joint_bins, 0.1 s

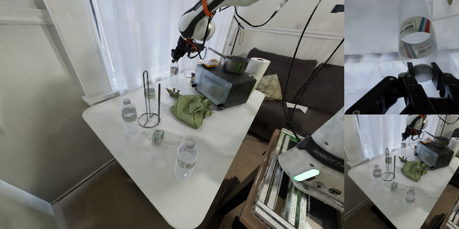R joints -10 36 0 -91 9 155 -16, 803 -130 229, 47 -1 -88, 0 100 0, 29. Camera 199 505 457, 53 -57 -63, -70 -72 6

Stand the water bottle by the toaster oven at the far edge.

134 132 126 137 125 125 135 0
